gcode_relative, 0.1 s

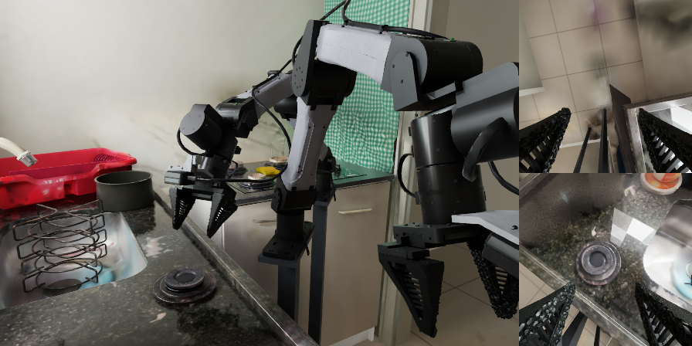R 141 384 95, 7 60 -80, 99 -12 -1, 78. L -274 573 137, -19 27 -95, 80 60 0, 93. Camera -186 922 348, 33 -91 -23, -94 -34 0

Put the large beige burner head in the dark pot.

T1 G91 G1 X10.3 Y-26.4 Z-1.7 A-0.4 B0.2 C-3.6 S71.8
T2 G91 G1 X0.0 Y0.0 Z0.0 A0.0 B0.0 C0.0 S94.0
